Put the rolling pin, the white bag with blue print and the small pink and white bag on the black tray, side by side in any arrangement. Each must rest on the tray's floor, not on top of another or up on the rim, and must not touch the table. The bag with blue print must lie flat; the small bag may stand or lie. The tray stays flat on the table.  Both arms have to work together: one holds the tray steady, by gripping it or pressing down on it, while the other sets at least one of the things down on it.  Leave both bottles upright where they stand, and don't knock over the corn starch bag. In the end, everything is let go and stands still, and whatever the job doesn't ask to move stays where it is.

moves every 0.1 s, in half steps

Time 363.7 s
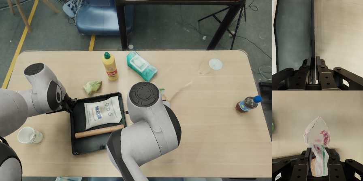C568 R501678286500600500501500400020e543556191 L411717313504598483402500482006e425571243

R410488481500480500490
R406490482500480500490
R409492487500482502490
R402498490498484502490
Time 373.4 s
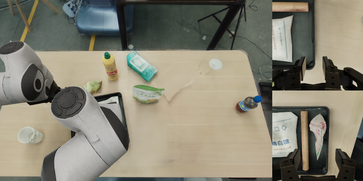C568 R466663277500600499518499402055e538557191 L411686313503598483402500481028e422561223

done
